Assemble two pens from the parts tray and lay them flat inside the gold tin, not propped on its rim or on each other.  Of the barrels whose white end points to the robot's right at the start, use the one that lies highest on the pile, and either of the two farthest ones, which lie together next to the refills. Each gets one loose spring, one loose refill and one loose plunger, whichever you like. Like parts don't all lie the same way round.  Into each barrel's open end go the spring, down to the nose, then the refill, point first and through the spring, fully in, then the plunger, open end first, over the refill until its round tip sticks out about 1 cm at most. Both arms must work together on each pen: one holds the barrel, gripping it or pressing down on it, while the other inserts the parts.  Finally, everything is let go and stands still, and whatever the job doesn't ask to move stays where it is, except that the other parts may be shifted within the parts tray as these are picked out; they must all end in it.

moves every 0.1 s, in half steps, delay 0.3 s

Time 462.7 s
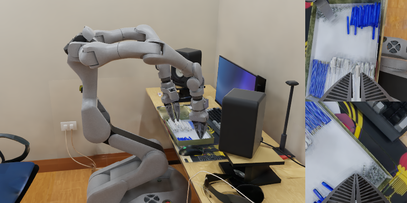C520 R566698654514599507585492448000e498577605 L534686683527596494408524469017e483559750

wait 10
R501502497
R501504497
R501504497
R501504497
R501504497
R501502497
R501502497
R501504497
R501504497
R501502497
R501502497
R501504497
R501504497
R501502497
R501502497
R501504496
R501502497
R501504497
R501504497
R501506497
R499506496
R501506496
R501506497
R501506497
R501506496
R501506496
R501506497
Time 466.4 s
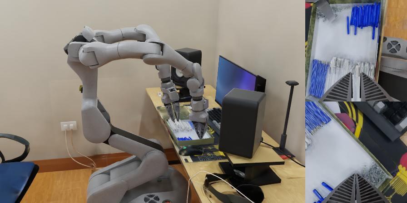C520 R566698654514599507585492448000e498578605 L534686683527596494408524469017e483560749

R501506497
R501506496
R501506496
R501506497
R501506497
R501506496
R501506496
R501506497 L500512494
R501504497 L501524489500496500500
R500504500 L502524493
R499504504 L499516496e500492481
R499504511 L502512499e498484482
R501504516 L506502494
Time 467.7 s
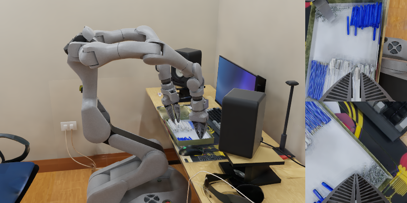C520 R566698654514599507585492448000e498578605 L534689682527596494408524468017e484560748

R502504523 L502504495
R501504527 L501508497
R496504527 L499508498
R500500500500500500500 L500500500
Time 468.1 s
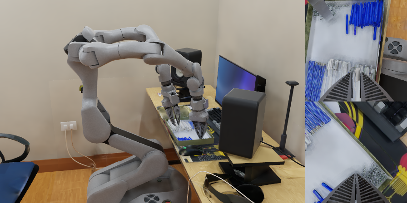C520 R567698655514599506585491449000e498578606 L535691682527596494409524467017e484560746

R500500500 L500500500
R497500491
R497500492
R497500492
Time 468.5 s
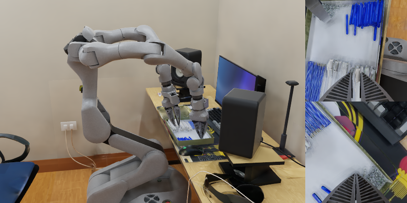C520 R567698656515599506585491449000e499578607 L535691682527596494408524467017e484560745

R500490500497500510524 L500504500
R501478508495500516524 L502506499
R509482514493500515518 L500504500
R517492513494500513506
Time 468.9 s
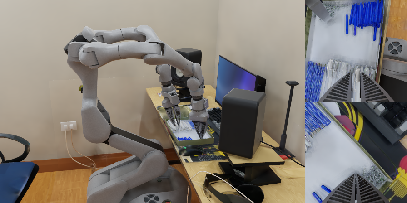C520 R566697656511599507586494449006e499579610 L535691682527596494408524467017e484560745

R513498508496500506500
R498502513 Le499492496
R494500506 Le499492496
R494500506
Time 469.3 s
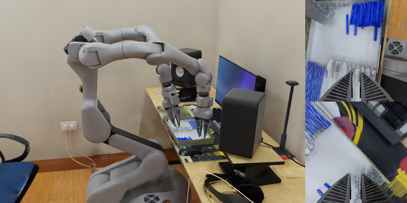C520 R569695657502600503586499449023e501581620 L535692682527596494409524467017e484560745

R494500506
R494498506
R494498506
R496498506
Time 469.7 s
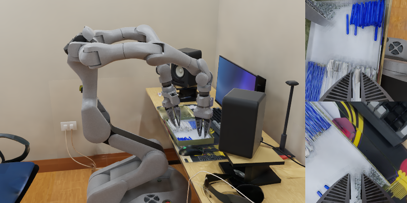C520 R568696657502600502586499449023e501582622 L535692682527596494409524467017e484560745

R498498505
R499498504
hold
hold
hold
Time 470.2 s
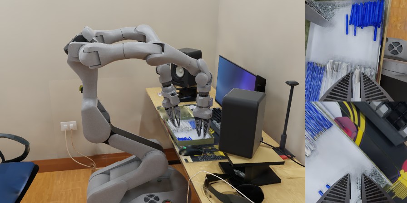C520 R568696658501600502586500449023e501581619 L535692682527596494409524467017e484559745

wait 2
R499490492502500489500
R496482482507500478500
R494488477507500483500
R499498485505500490500
R501502497502500495500
hold
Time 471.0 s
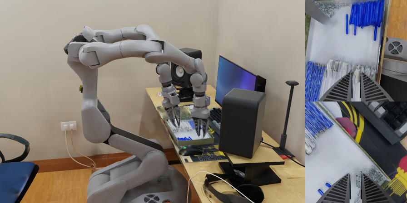C520 R566694655511599505585493449023e499577611 L535692682527596494408524467017e484559744

R503500503
R503500503
R503500503
hold
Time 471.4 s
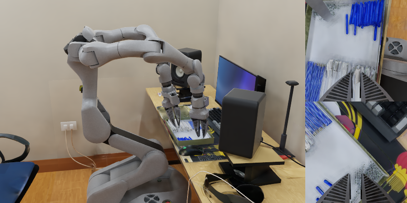C520 R566694655513599506585492448023e498576606 L535692682527596494408524467017e484559744

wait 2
R501504502500500500477
R499506503500500500477
R499512503500500500494
R497516503
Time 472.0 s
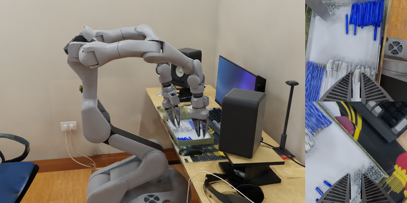C520 R567694655513599506585492448006e498576606 L535692682527596494408524467017e484559744

R496516501
R496514501
R498512501
R498512501
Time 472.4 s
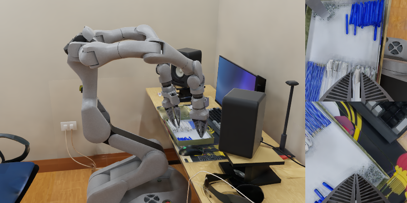C520 R567696655514599506585491448000e498577606 L535692682527596494408524467017e484559744

R498510501
R497510499
R497508499
R497506499
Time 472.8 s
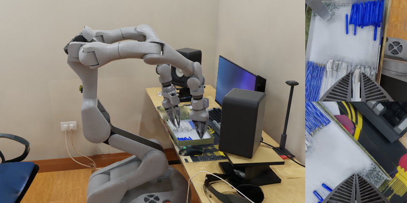C520 R567698655514599506585492448000e498578607 L535692682527596494408524467017e484559744

R497504499
R497504499
R499504503
R498504507
R498504511
R494504513
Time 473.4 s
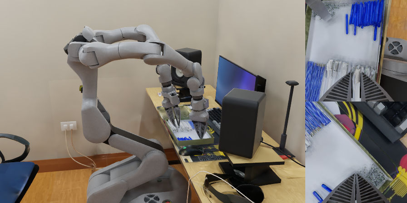C520 R567698656514599506585491448000e498578607 L535692682527596494408524467017e484559744

R493504515
R493504515
R492504513
R491504511
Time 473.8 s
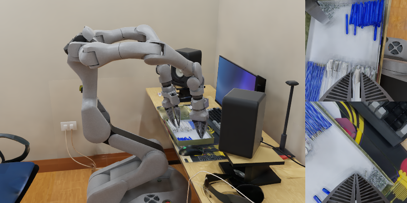C520 R567698658514599506585491448000e499579609 L535692682527596494408524467017e484559744

R494486506499500503524
R496468501499500504524
R503472497496500514517
R509484490492498520500
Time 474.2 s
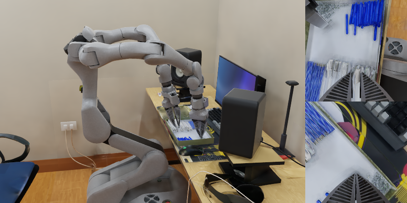C520 R567698661514599506585491449006e500579612 L535692682527596494408524467017e484559744

R509506489493498515500
R504516494494500508500
R502514493495500504500
R500508494
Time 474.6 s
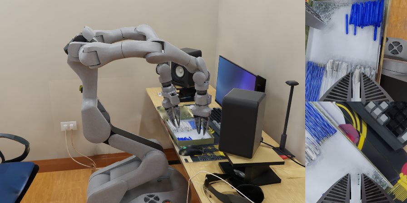C520 R568694661503600505586500449022e501580619 L535692682527596494408524467017e484559744

R499504490
R498502488
R498502488
R500502487
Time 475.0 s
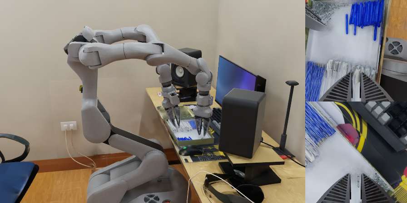C520 R568695661501600504586501449022e501583624 L535692682527596494408524467017e484559744

R501500491
R500500494
hold
hold
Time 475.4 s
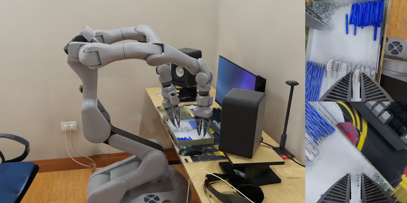C520 R568695660501600503586500449022e501583624 L535692682527596494408524467017e484559744

hold
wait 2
R504506501500500500490 L500502500500500500489
R510514499500502500490 L500502500500500500489
R506518504500500500495 L500502500500500500495
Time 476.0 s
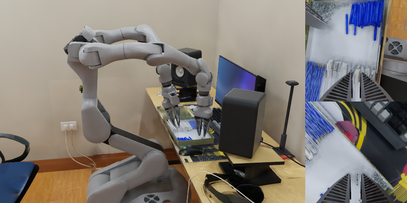C520 R568695660501600503586500449022e501583624 L535692682527596494408524467017e484559744

R501516508
R500512506
R501510504
R500510506
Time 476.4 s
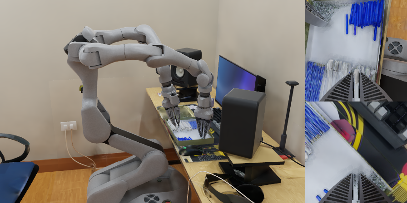C520 R569698659501600502586500448012e501585625 L535692682527596494408524467011e484559744

R499510504 Le498490494
R501506504 Le498490494
R504504505 L502496499
R502504506502500499494 L502496499
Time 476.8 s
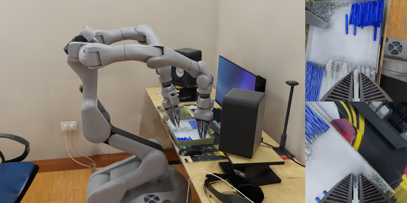C520 R569699659501600502586500448012e501586625 L535693682527596494408524467011e484559744

R501504504502500499494 L503498501
R500504506 L503498503
R500500506 L503498503
R500500506
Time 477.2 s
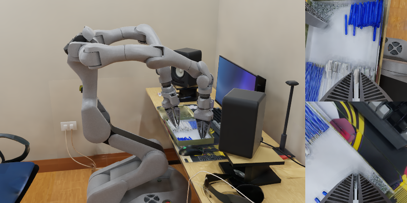C520 R569699659501600502586500448004e501587625 L535692681527596494408523467011e483559744

R500500506
R500500506
R499500504
R499500504
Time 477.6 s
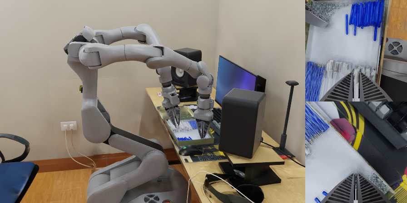C520 R569699659501600502586500448004e501587625 L535692682527596494408524467011e483558743

R500500506
R500500506
R499500504
R500500506
R500500506
R499500504
R499488504 L501496496497500499490
R500474506 L503490490
R500452506 L509482478488500496490
R498438507 L512478468481500494490
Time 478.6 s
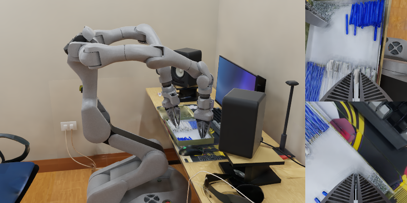C520 R569699659501600502586500449004e501585625 L535692682527596494408524467011e483558744

R494434508506500498500 L515464476473500490490
R489436512512502498500 L512452481469500490490
R487436511516502497500 L508430504477496493490
R485436512520504495500 L502412518485494494490
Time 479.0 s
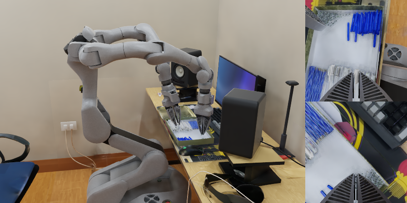C520 R568690660501600503586500449004e501579621 L536688677530594483409523466011e482557752

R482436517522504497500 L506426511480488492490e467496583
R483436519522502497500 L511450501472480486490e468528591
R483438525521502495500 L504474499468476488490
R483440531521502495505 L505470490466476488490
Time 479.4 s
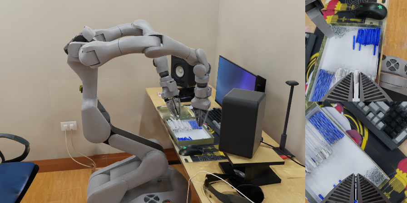C520 R564679661503599515585505448003e498570609 L537672679536588471412523459011e476555768

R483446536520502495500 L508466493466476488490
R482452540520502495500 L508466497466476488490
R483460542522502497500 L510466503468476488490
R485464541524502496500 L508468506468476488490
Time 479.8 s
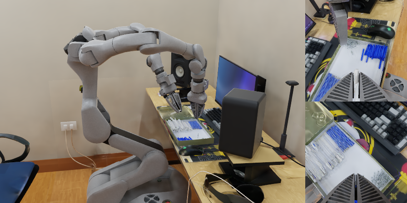C520 R560669666506596527585510448001e493565598 L538666679549577460422519440011e470562783

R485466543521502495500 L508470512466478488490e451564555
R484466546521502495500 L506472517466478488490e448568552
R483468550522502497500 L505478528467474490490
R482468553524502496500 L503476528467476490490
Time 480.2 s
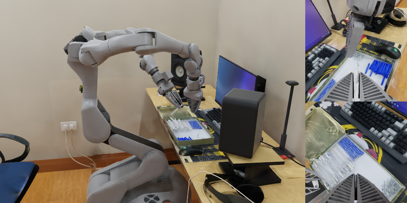C520 R555663673508591540585515449001e489565590 L541658680563561452434511426011e461571794

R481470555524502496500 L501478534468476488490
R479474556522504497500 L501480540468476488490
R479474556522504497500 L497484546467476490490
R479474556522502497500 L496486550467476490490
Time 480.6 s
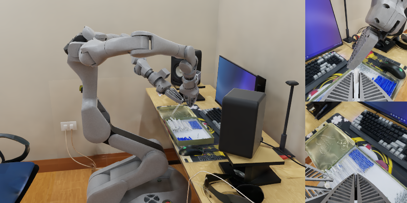C520 R551657683511584553585520451001e485567583 L542653686576544452447499415011e452583802

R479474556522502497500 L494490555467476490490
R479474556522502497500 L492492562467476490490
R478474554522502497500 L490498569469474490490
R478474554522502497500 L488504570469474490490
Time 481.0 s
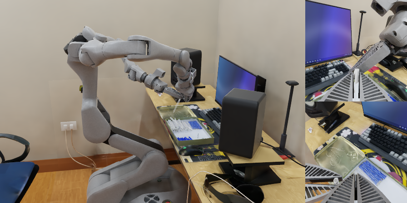C520 R547653693515575565584525452001e481571579 L541649695586526456460483410011e444593805

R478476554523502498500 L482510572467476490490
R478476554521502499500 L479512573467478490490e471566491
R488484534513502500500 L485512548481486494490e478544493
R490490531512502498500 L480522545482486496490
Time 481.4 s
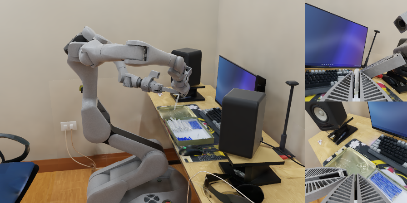C520 R543649703517564575585529456001e479575576 L539647709594509468472466410011e439603805

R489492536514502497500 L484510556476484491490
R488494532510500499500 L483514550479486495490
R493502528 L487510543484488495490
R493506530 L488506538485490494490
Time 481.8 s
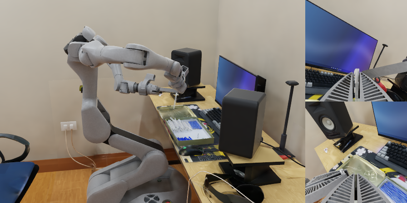C520 R539647710518557580584533458001e478578575 L535650720597499477479453414011e435612803

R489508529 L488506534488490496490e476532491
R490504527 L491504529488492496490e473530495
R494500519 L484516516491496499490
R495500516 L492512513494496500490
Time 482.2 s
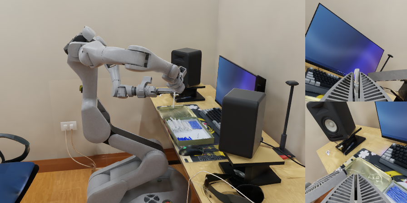C520 R538649715519556581585532458001e480580576 L534650728599492485483446417011e434618801

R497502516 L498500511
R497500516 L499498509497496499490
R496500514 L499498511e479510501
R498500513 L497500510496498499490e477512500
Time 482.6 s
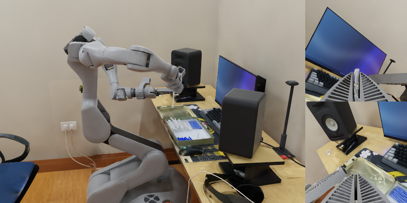C520 R537650718518556581585532458001e481580578 L532652730599492487485443419011e430622800

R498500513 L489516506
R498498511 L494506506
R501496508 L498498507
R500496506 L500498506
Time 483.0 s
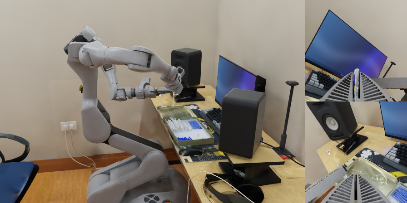C520 R536652719518556581585533458001e482581579 L532653731599491488485442420011e428623800

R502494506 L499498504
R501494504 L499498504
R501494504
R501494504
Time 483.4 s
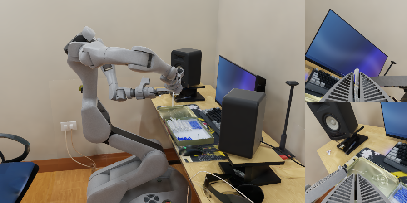C520 R536652720518556581585533458001e483581579 L531653732599491489485442420011e428623800

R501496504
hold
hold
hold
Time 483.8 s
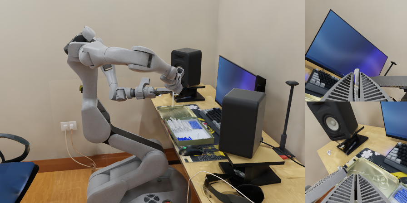C520 R536651720518556581585533458001e483581579 L531653732599491489486442420011e428623800

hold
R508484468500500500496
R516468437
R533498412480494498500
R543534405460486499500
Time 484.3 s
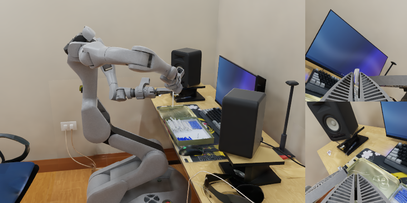C520 R536650719518555582585534459000e482580579 L531652732599491489486442420011e428623800

R551556404447480499500
R552566406444478498500
R552572406442478499500
R550572405443478501500
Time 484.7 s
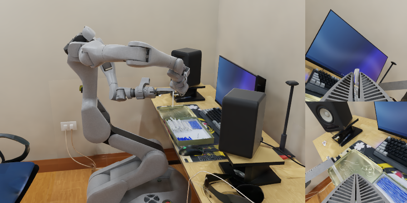C520 R544653702512571569588525459000e484573582 L531652732599491489486442420011e428623800

R550570406443478501500
R552570406442480499500
R546574412443480501500
R541574416443478501500
